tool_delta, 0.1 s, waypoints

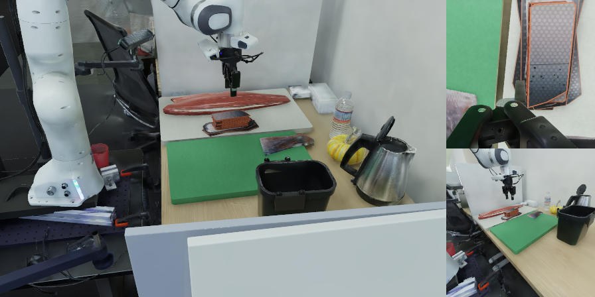R 28 565 1169, 0 100 0, -27 0 96, 66. Camera 741, 0 57 82, 100 0 0

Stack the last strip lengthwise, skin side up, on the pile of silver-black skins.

done
